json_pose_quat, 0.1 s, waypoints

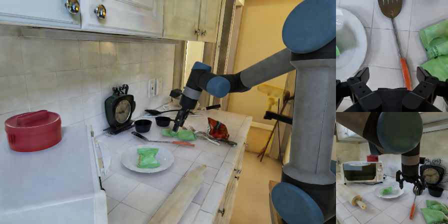R 432 -380 96, 28 -1 -96, -33 -94 -9, 85. Camera 496 523 461, -2 -95 -31, -100 0 6
{"arm": {"position": [0.432, -0.380, 0.096], "rotation": [0.020, -0.975, 0.171, -0.140], "gripper": 0.085}}

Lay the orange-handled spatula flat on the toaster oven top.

{"arm": {"position": [0.406, -0.397, 0.095], "rotation": [-0.003, -0.983, 0.079, -0.165]}}
